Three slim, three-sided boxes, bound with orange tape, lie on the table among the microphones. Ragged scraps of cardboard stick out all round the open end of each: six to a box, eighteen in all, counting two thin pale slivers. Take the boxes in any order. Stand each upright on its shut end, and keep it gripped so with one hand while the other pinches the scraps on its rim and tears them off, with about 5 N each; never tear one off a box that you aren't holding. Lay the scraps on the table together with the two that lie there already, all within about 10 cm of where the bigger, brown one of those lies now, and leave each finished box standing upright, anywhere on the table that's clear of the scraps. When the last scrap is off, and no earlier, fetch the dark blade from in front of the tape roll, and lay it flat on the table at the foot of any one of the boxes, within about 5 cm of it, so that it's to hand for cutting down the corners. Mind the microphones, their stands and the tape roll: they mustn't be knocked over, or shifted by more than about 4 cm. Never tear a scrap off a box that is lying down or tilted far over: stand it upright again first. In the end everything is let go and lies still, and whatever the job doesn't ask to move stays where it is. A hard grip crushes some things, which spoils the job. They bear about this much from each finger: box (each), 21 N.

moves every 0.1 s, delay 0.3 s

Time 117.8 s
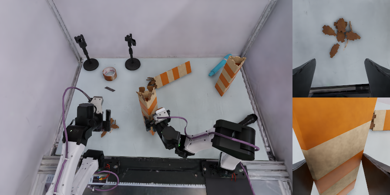C558 R499705354457504590590498543075 L436708344507575566599499490081

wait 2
R494497504502498502500
R488493507505495504500
R481494513508492506500
R478499519509490505500
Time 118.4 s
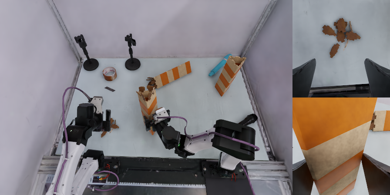C558 R498705354457503590590498543075 L436708344507575566599499490081

R480507523509491503500
R481509522509491502500
R485509517507493502500
R490511514505495500500
